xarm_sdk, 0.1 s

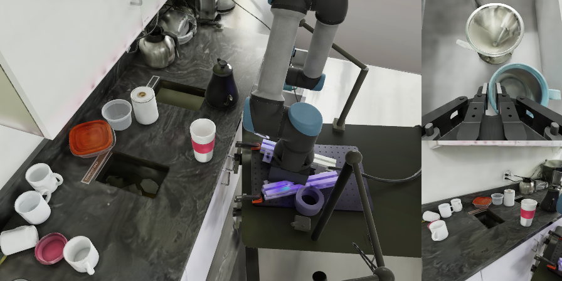R 145 -505 -55, 4 -43 -90, -100 0 -5, 10. Camera 62 809 1018, 20 -60 -78, -95 -32 0
arm.set_servo_cartesian([144.7, -505.0, -54.9, -177.0, -25.7, -91.5])
arm.set_gripper_position(102)

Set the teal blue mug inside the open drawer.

arm.set_servo_cartesian([145.2, -505.4, -64.1, -177.0, -25.7, -91.5])
arm.set_gripper_position(2)
